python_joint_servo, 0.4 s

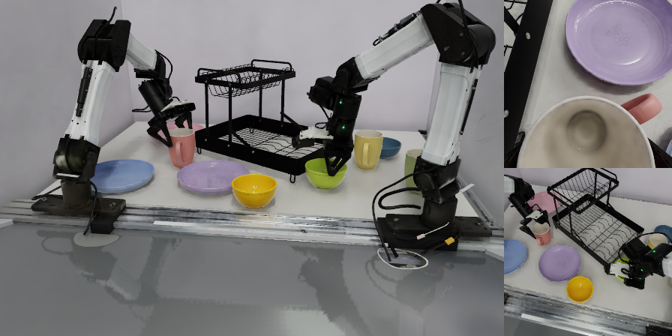R joints 48 86 52 -46 -1 -41, 185 -188 77, 11 14 -98, -99 1 -11, 36. L joints -8 126 96 -73 37 111, 353 252 81, -26 -56 -79, -91 42 0, 93. Camera -853 -112 498, 92 11 -38, 12 -99 0
right.servo_j([0.839, 1.494, 0.906, -0.800, -0.010, -0.712])
right.gripper.move(0.036)
left.servo_j([-0.133, 2.195, 1.672, -1.273, 0.642, 1.935])
left.gripper.move(0.093)

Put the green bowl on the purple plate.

right.servo_j([0.843, 1.581, 0.847, -0.643, -0.008, -0.708])
left.servo_j([-0.115, 2.186, 1.750, -1.364, 0.620, 1.959])
left.gripper.move(0.095)
